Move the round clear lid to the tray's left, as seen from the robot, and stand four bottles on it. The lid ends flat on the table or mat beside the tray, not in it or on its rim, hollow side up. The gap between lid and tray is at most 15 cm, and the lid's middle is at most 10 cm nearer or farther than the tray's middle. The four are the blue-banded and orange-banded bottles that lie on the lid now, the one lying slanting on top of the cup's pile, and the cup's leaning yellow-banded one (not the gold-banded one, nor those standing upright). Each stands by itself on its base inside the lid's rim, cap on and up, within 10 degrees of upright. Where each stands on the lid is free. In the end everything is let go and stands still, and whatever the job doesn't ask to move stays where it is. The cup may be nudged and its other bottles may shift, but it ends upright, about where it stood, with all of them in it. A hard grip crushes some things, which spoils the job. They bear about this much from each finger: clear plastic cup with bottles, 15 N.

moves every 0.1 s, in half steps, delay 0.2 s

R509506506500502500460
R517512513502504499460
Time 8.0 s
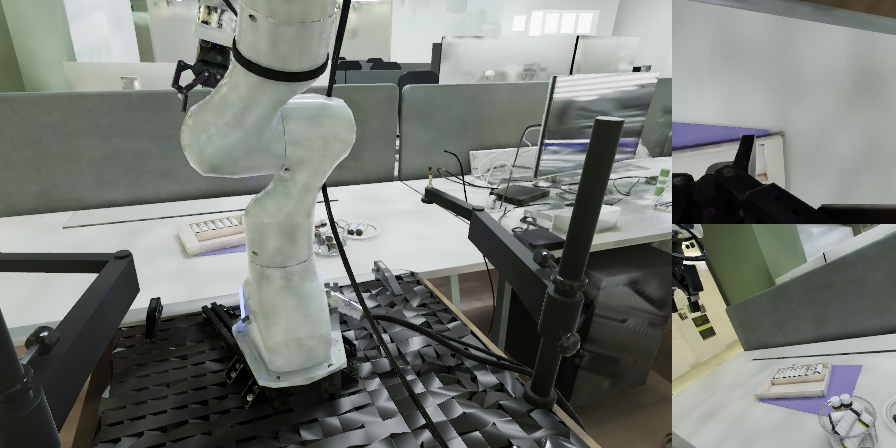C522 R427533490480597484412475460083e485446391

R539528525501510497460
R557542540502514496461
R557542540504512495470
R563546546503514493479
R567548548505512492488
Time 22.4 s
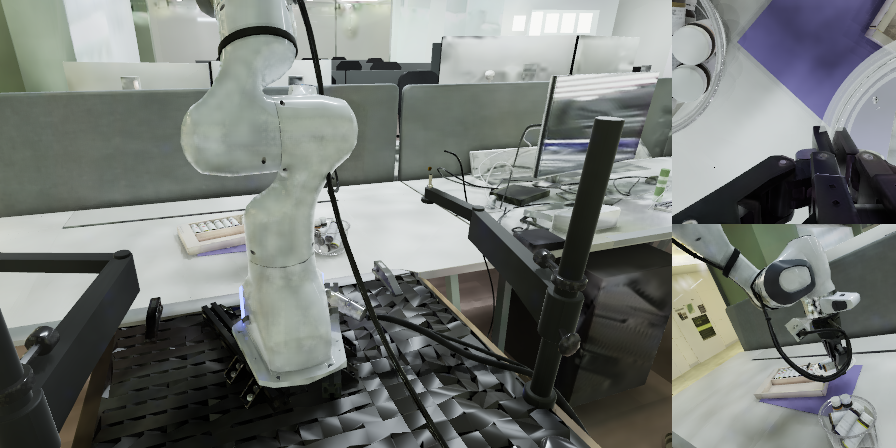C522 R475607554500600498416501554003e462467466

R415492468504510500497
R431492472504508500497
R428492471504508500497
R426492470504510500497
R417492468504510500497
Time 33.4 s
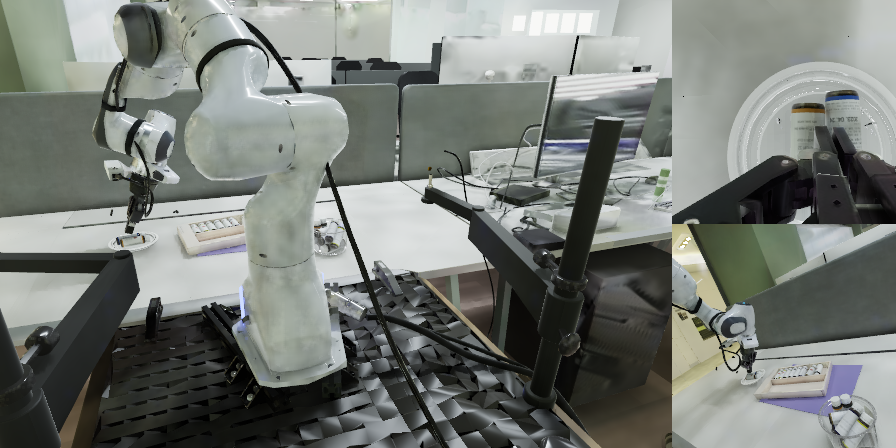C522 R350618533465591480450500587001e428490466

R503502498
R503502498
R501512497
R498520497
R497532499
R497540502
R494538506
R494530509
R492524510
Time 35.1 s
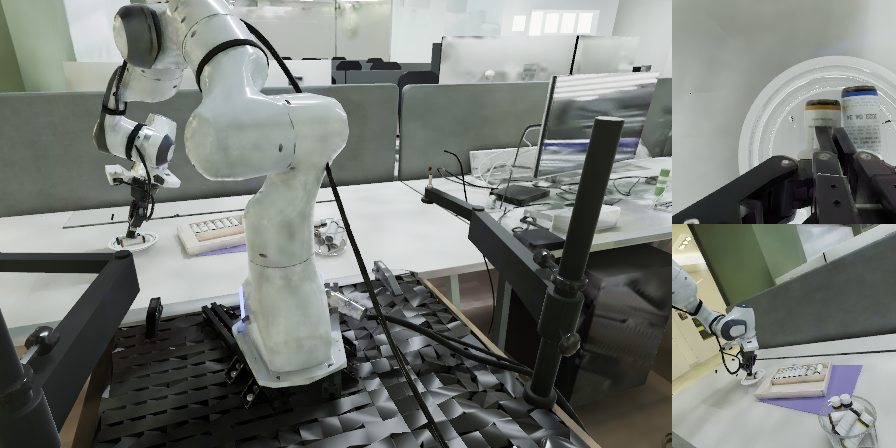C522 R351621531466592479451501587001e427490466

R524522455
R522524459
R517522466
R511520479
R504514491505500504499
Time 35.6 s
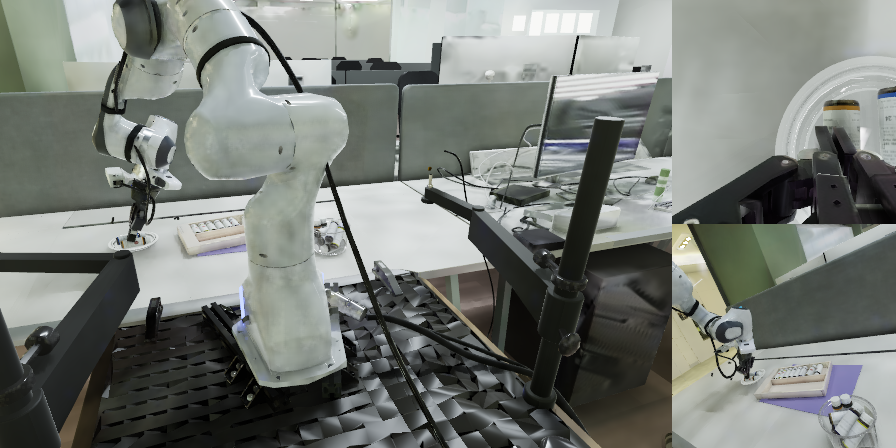C522 R355622525466592478451502587001e428487464

R500496500506500506499
R495478503506500506499
R496456509502500508499
R498436515499500510499
R506440541490498522499
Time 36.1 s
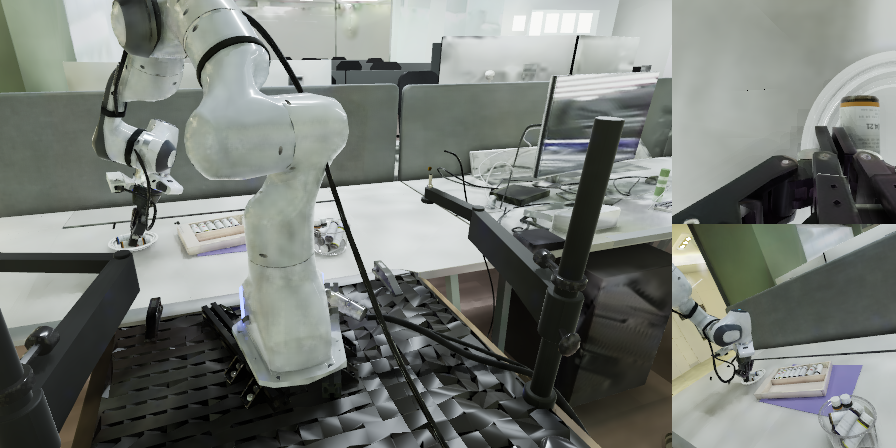C522 R356623523467592479450502587001e429486464

R514452557482496532499
R515468554484496531499
R510484562484496531531
R497496556484494531531
R485502549484494528528
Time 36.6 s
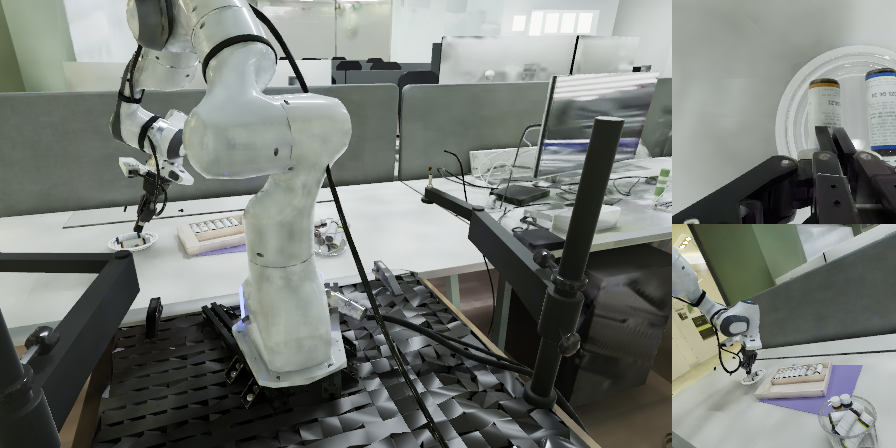C522 R359615530457587474450501587002e435485467

R482506546488496526520
R481506542489496523511
R480502533491496520500
R481500530493496519500
R483498529493498516500
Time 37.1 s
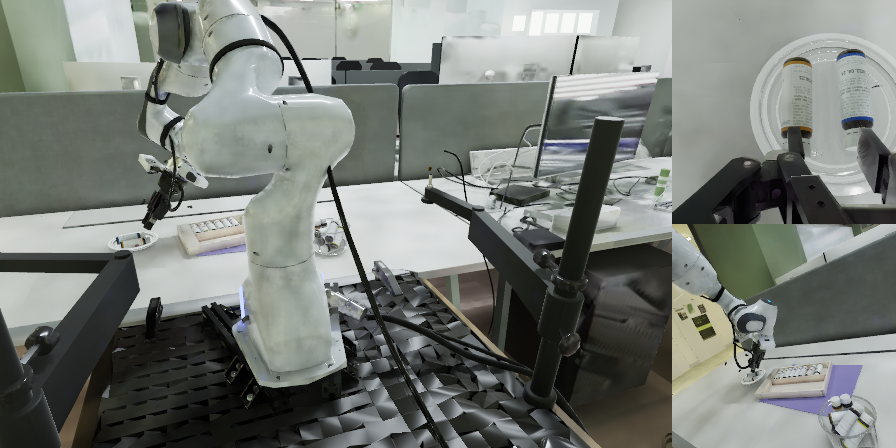C522 R361616537448579467449502586033e440491475

R484496528493498516500
R487496529493498516500
R489498528493498516500
R489498523495498515500
R490498518496498512500
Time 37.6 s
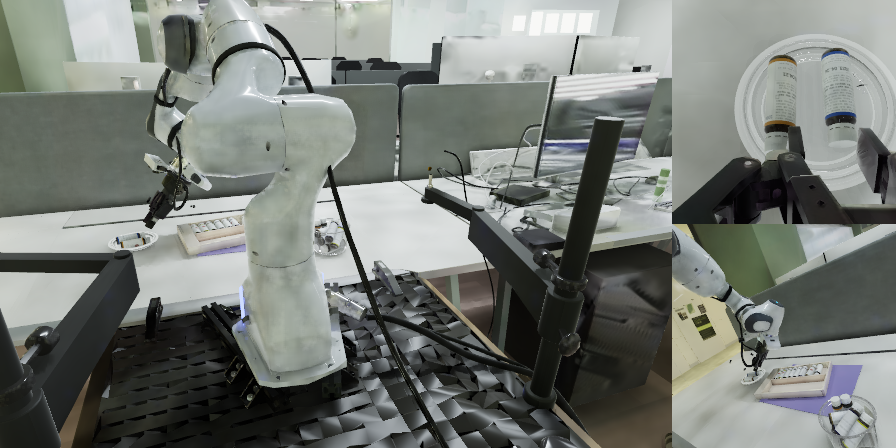C522 R361616540444575464448502585033e442495478

R487496513497498511500
R487496510498498508500
R486494508498498508500
R489494509498500508500
R491496508498500508500
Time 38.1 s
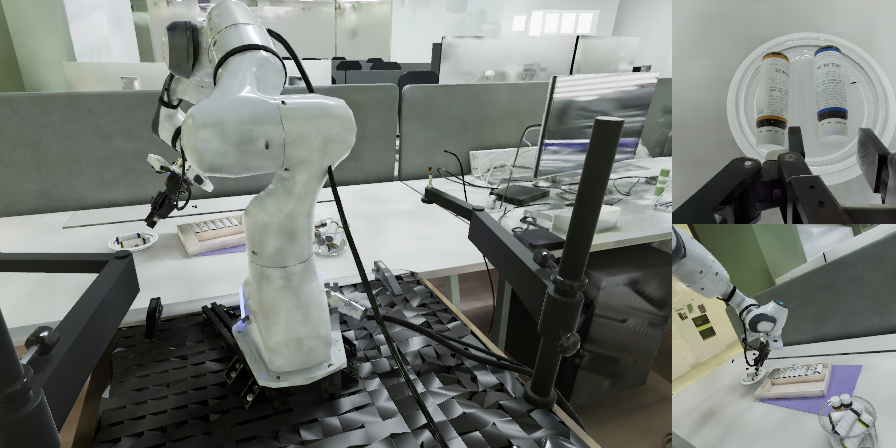C522 R361616542443573463447501585033e443498479

R497500507
hold
hold
hold
R498498497
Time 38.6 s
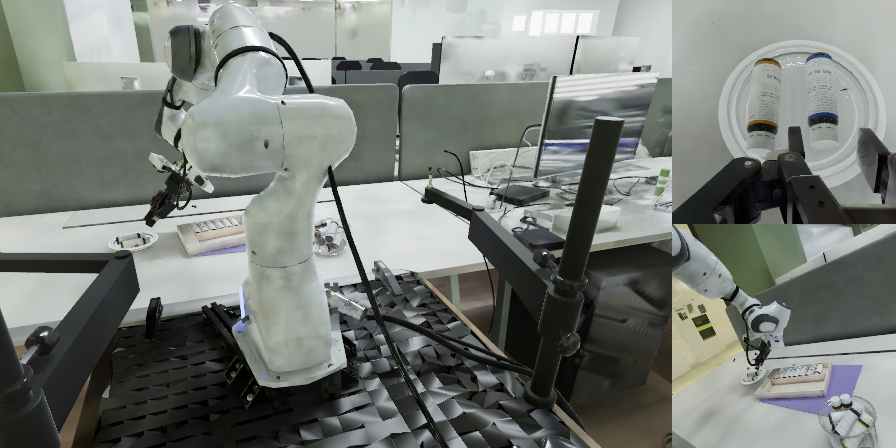C522 R360616543440571463447500585033e443500480

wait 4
R499504498
R493508497
R491512496
R487516494
R486518497
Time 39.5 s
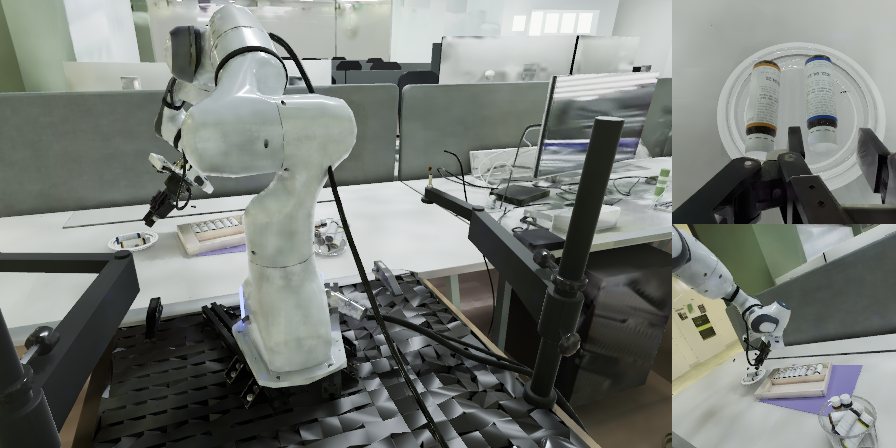C522 R359616543439570462447500585033e443500480

R485520498
R482520502
R484520505
R484520505
R483522503
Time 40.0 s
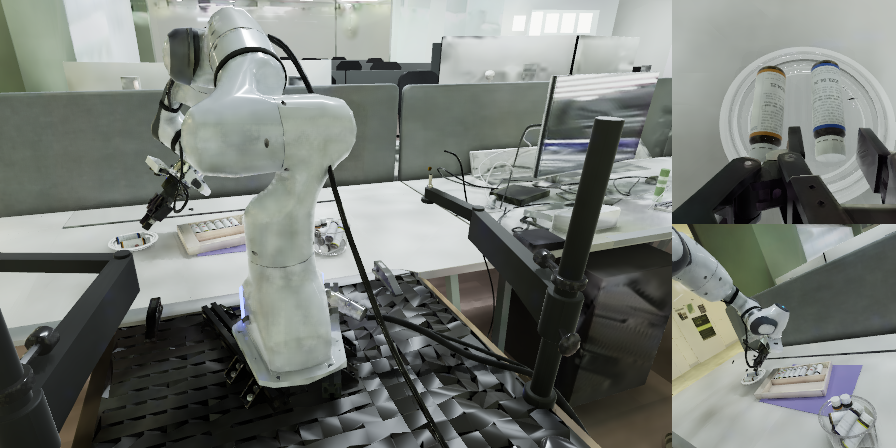C522 R357617541440570461446501584033e442501480

R483522503
R483522503
R483524506
R484522508503504498500
R483524506505504497500
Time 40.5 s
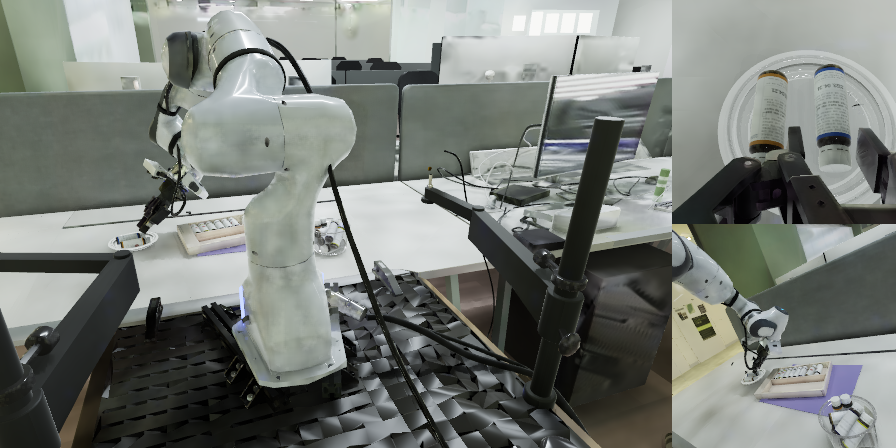C522 R355619539440569460446501584033e441503480

R483524506505504497500
R483524506505504497500
R483524506503504498500
R483524506503506498500
R484526505503506498500
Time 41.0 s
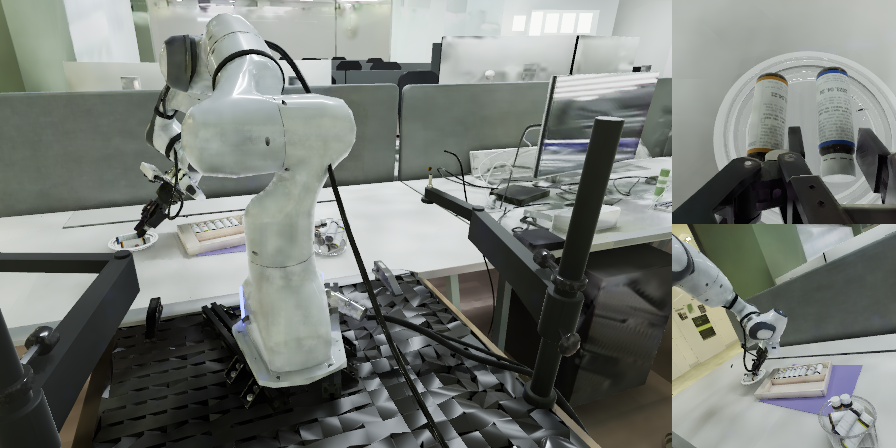C522 R354621538440569460445501584033e440504480

R483526503503504498500
R483528503503504498500
R485522507503504498500
R489518509505504497500
R492514510505504497500
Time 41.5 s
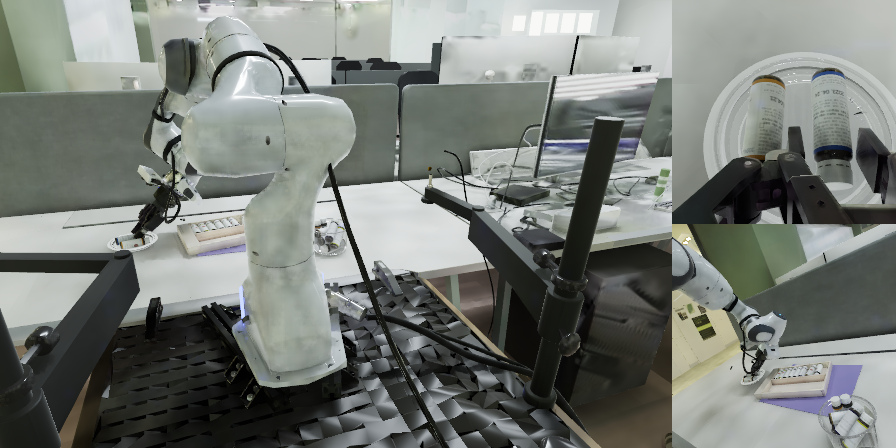C522 R352624537440569460445501584033e439506480

R493512511505504497500
R493512511503504498500
R495512510503504498500
R495510508
R496508505
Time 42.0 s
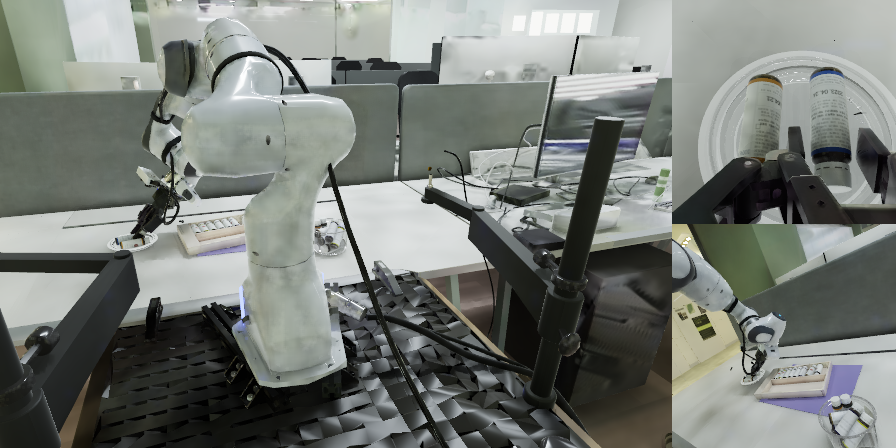C522 R351624537440569460445501584033e439507480

R497504502
hold
hold
hold
hold
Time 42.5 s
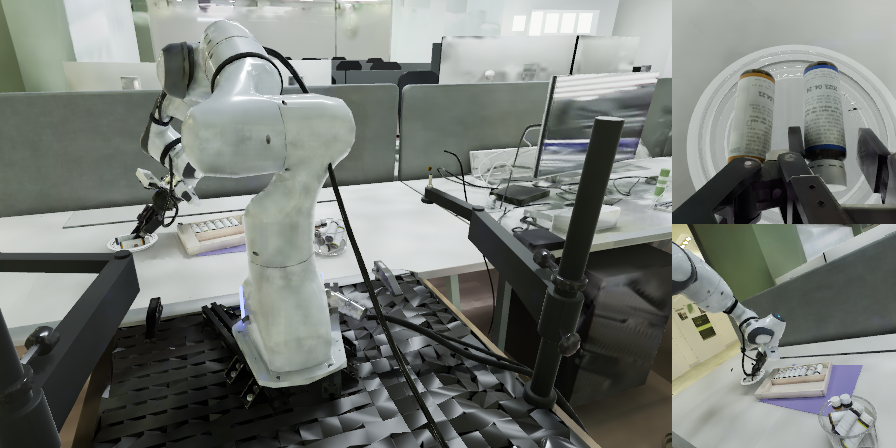C522 R350626538440570462446500584033e438508480

hold
hold
R502498499500500500468
R502498499500500500468
R502498499500500500471
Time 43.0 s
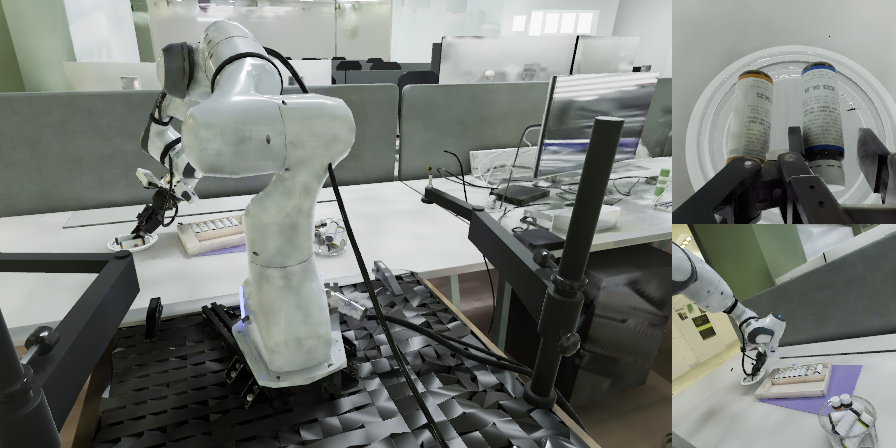C522 R350626538440570462447500585031e438508480

R502498499500500500477
R502494499500500500477
R502488499500500500477
R502472499
R502456499
R502440499504498495490
R504432495506498491490
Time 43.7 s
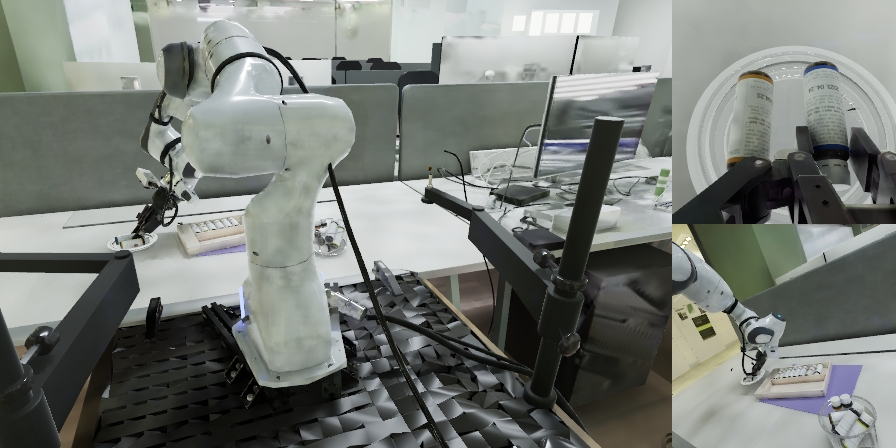C522 R350626538440570462447500585024e438508480

R508440490515494482490
R513452487521490473490
R517470485529488463490
R518480484535486458490
R519484486538486455490
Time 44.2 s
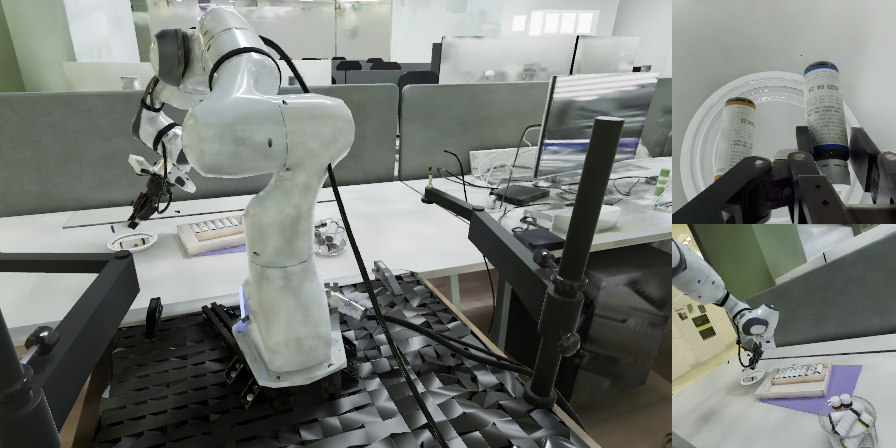C522 R348617541442574466447497585024e437501478

R522486489540484454490
R524484493540486454490
R526484496540486454490
R527482498541486456490
R528482499539486457490
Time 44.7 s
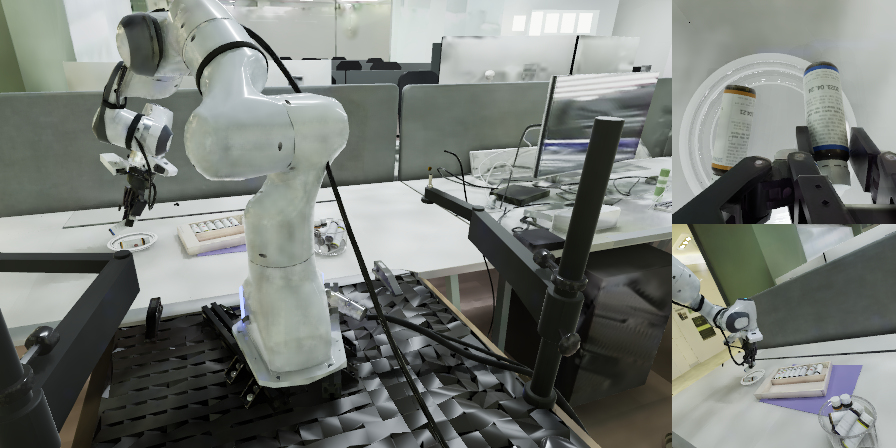C522 R346615540467593483438492578024e426494466

R526480500539486457490
R525480503539486457490
R524480504539486457490
R522480505540486459490
R520482509542486458490
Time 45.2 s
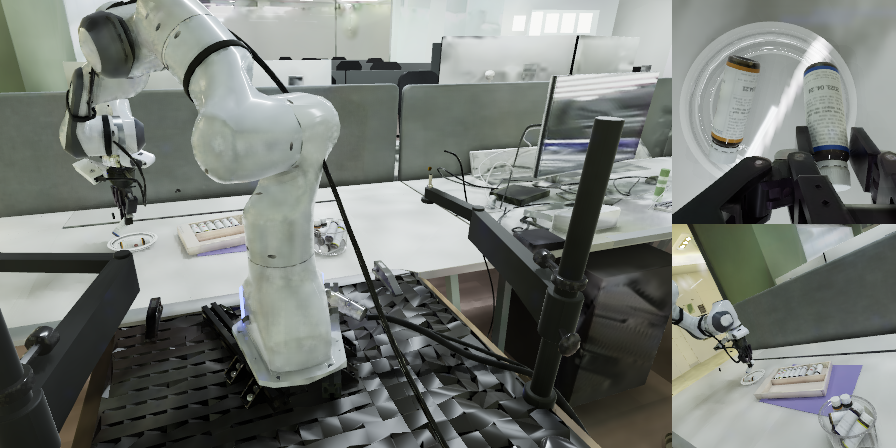C522 R347613540492600505430491570024e416492454

R519486512542486458490
R516488514542486458490
R516490514542486458490
R515488517541486456490
R514484519543486455490
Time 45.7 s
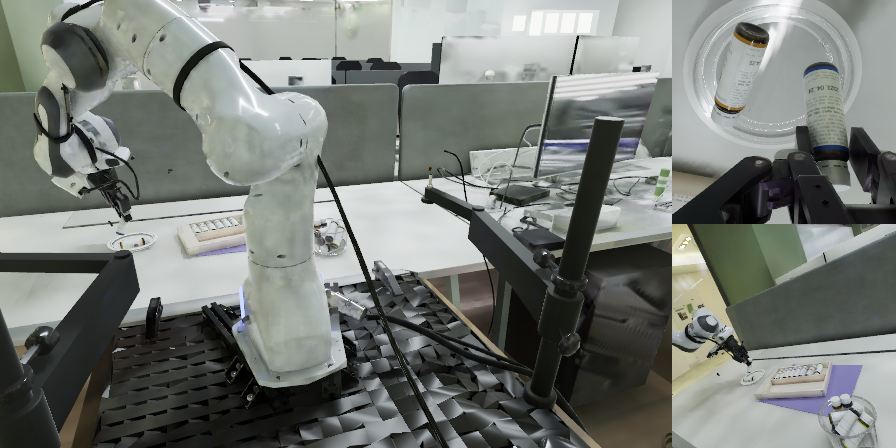C522 R347610540515594530422492563024e408494442

R513488520538488455490
R511492522538488458490
R509500523530492465490
R509504523524494474490
R507504524518496480490
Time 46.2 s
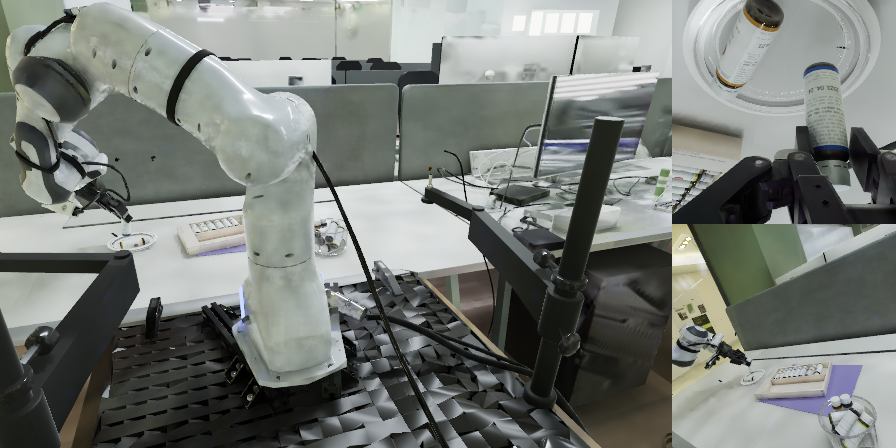C522 R348611540531580551416497555024e401502431

R509498523513496483490
R508494521511498487490
R509494518507498489490
R508494514505500490490
R507492512505500490490
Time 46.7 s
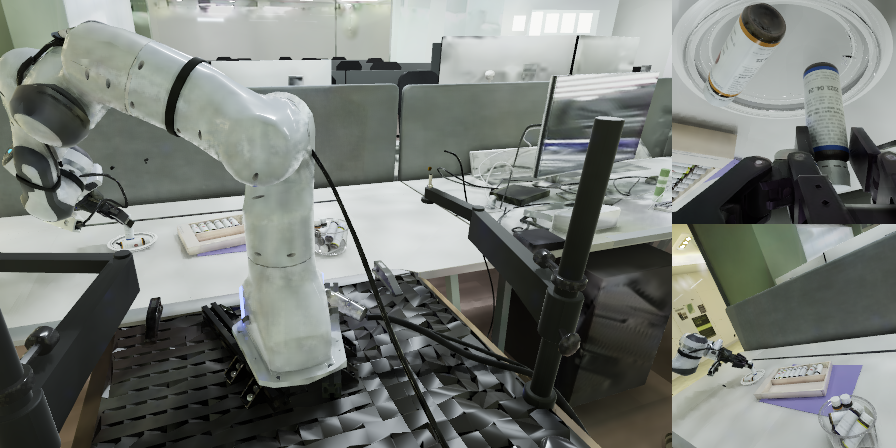C522 R348615541535574558415499553024e398509428

R507488512505500490490
R507486512504500491490
R508486514504500491490
R510486513504500491490
R510486513504500491490
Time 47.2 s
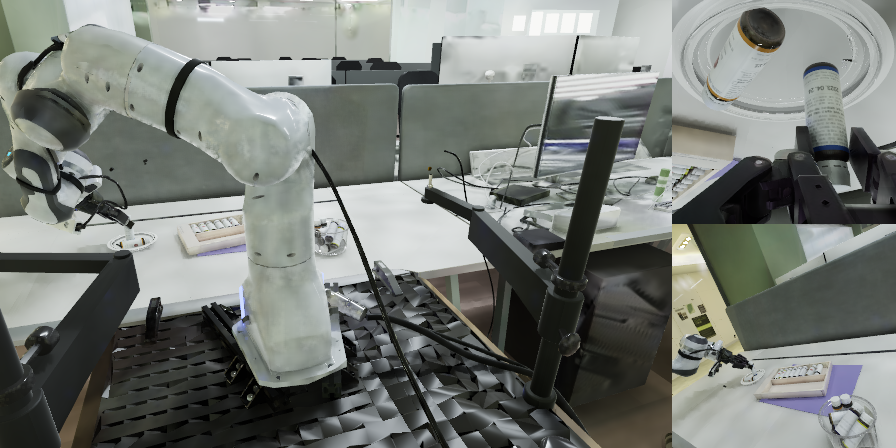C522 R347615541535573558415499553024e398510429

R507488512503500493490
R504492507
R503496505
hold
hold
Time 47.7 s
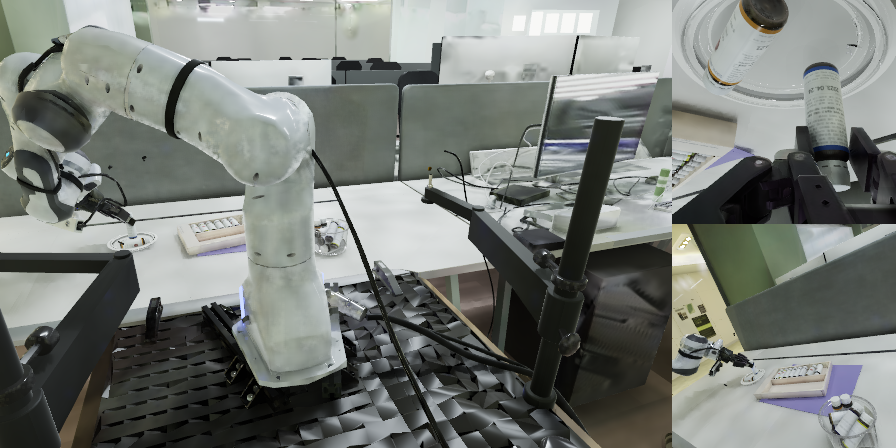C522 R349614542538571559415501553024e398511429

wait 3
R496508500502500503490
R494514501503500505490
R494516501503498505490
R494516501
R492510502
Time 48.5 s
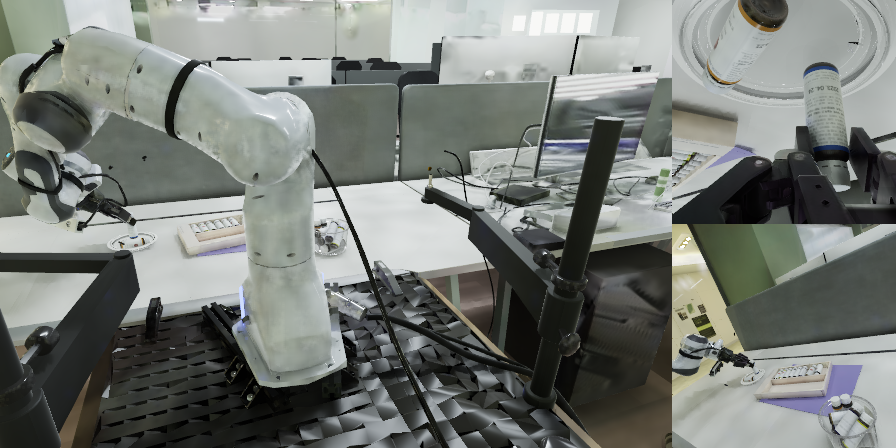C522 R349614543538571560416501554024e398511429

R490506504503496505490
R489504502503496505514
R489504502502496503514
R494504501502498503514
R498502501501498502507
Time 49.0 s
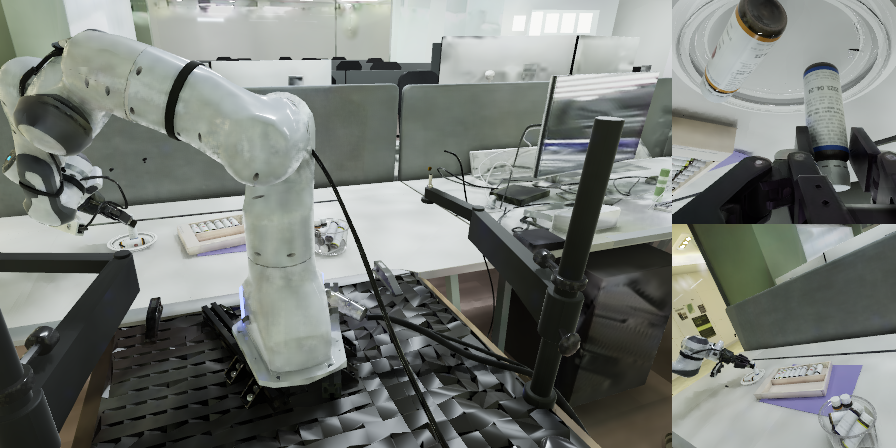C522 R349616543537571560415499553027e398512429

R498496497
R498490492
R493474481
R489462471
R491448463493504504495
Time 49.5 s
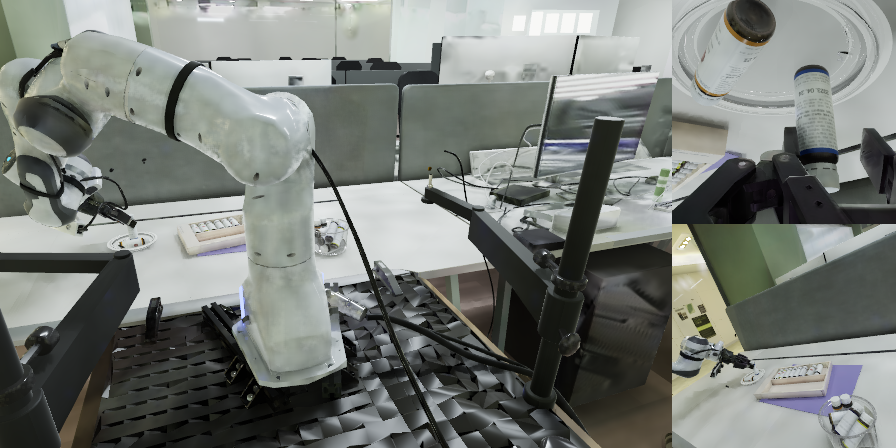C522 R347615543536570562415498552037e398512429

R494440456488506507495
R510440459479510515500
R525444461469514522500
R536458464458516531500
R537468465450514537500
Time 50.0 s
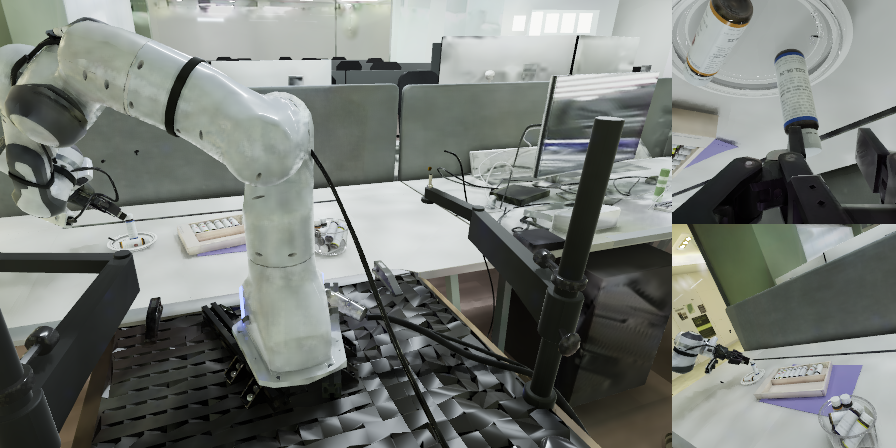C522 R343607541532572562415494552032e398506427

R538478467448512541500
R538484467447510544500
R536494464447510544500
R535500462448508546500
R533502461450508545500
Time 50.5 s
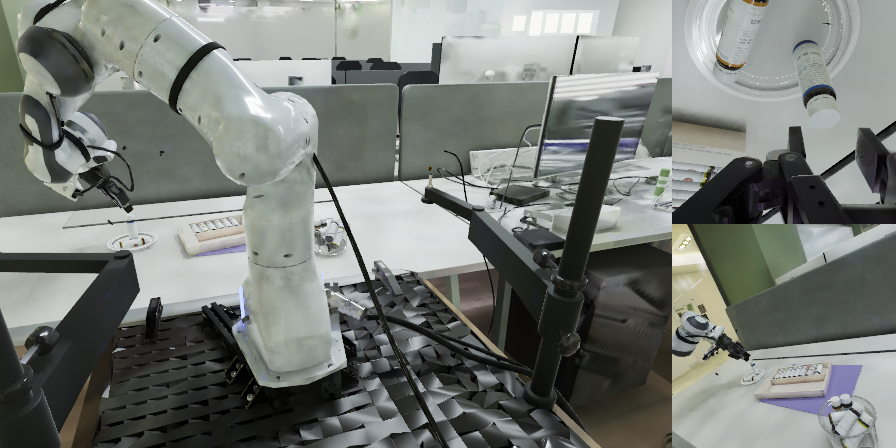C522 R349603541521589541423489563032e406492435

R534502463453508545500
R532500464453508545500
R530498465454508547500
R529496466455508546500
R525494468458508547500
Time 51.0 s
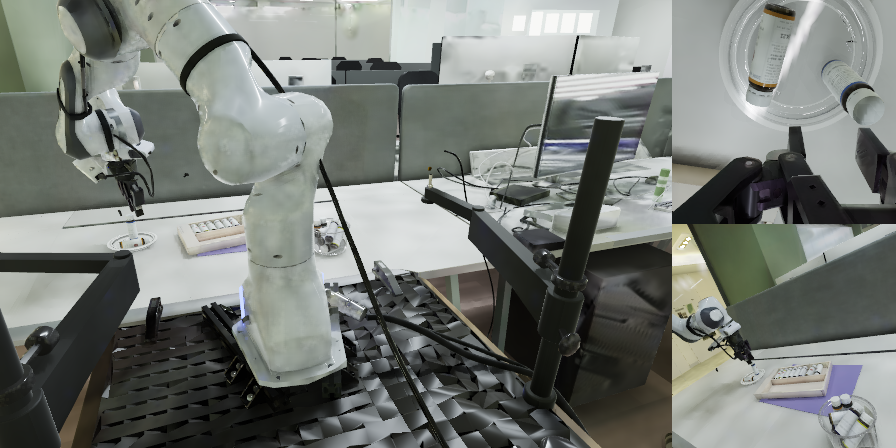C522 R357606539499599514432489572032e417482447

R521496469458508547500
R518500468458508547500
R514504466455506546500
R510506466455506546500
R498500473468502536500
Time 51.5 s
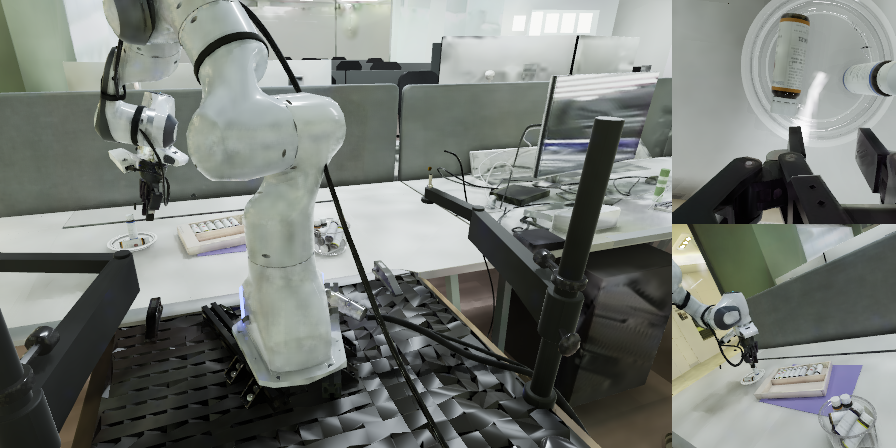C522 R364610539474596492441490580032e430480460

R493502476470502535500
R485502479471502534500
R481502481471504534500
R479496489480502529500
R480494494482502528500
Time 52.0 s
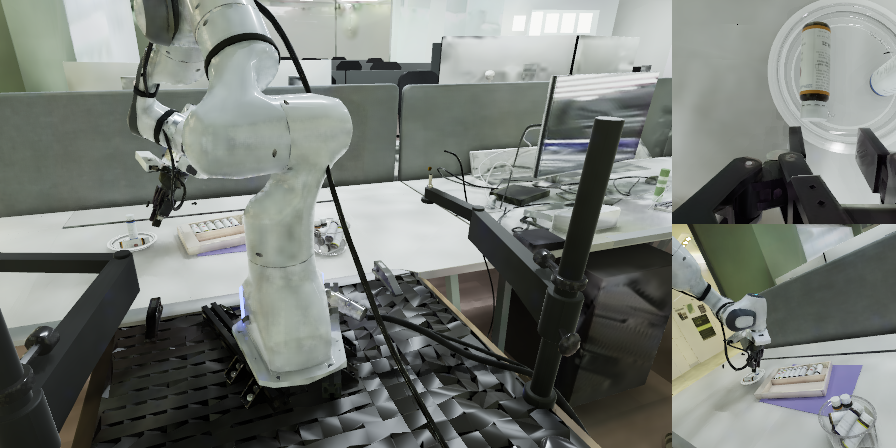C522 R368613536456587477447496585032e438482468

R479492492480500529500
R479492492478502530500
R481492495480502529500
R482492497482502528500
R479486496487500524500
